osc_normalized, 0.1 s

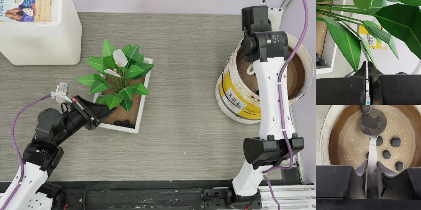R 413 -350 279, 43 -50 -75, -45 -84 30, 15. L 267 107 226, 69 -68 -23, 11 -22 97, 0. Camera 3 0 1054, 31 -4 -95, -1 -100 4

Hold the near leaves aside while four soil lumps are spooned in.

[0.010, -0.002, 0.004, 0.003, -0.023, -0.003, 1.00, 0.000, 0.000, 0.000, 0.000, 0.000, 0.000, 1.00]
